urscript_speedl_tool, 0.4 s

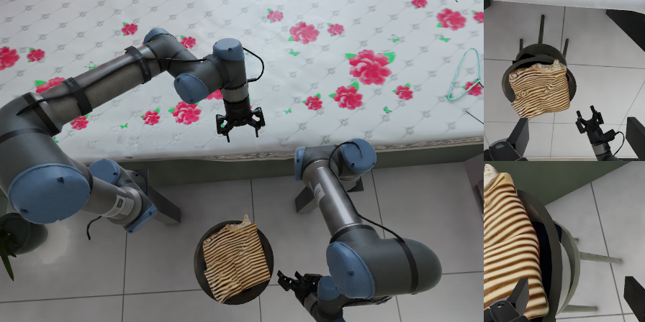R 175 1315 -61, -41 75 53, 86 51 -6, 87. L -7 871 369, 11 91 -39, 98 -5 17, 88. Camera 1106, -1 95 32, 100 1 0

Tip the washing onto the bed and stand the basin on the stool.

speedl(in_tool([0.000, 0.000, 0.000, 0.00, 0.00, 0.00]), a=5) # right
rq_move(0) # right
speedl(in_tool([-0.077, 0.020, 0.209, 0.23, 0.22, -0.02]), a=5) # left
rq_move(0) # left
